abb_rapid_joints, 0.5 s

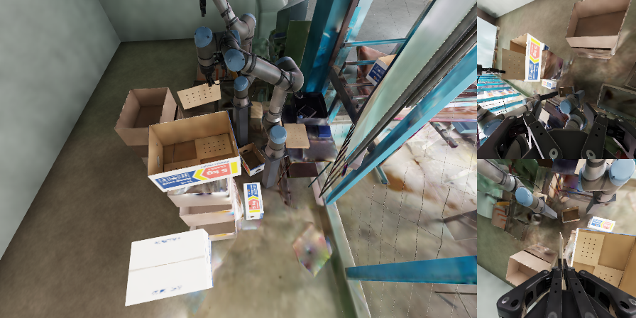R joints 80 -84 -62 -122 75 174, -345 -37 588, 4 25 -97, -7 -97 -25, 5. L joints 40 -92 -32 -162 118 -45, -166 515 697, -23 -47 -85, 11 86 -51, 88. Camera -566 -970 1300, 19 49 -85, 91 -42 -4
T_ROB_R: MoveAbsJ [79.7,-83.9,-62.1,-122.1,74.9,173.5], vmax, fine, tool0;
T_ROB_R: g_MoveTo 4.6;
T_ROB_L: MoveAbsJ [39.7,-92.0,-32.3,-161.9,118.3,-45.2], vmax, fine, tool0;
T_ROB_L: g_MoveTo 87.5;

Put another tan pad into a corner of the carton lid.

T_ROB_R: MoveAbsJ [97.4,-96.9,-49.5,-124.8,75.2,188.9], vmax, fine, tool0;
T_ROB_R: g_MoveTo 0.1;
T_ROB_L: g_MoveTo 87.6;
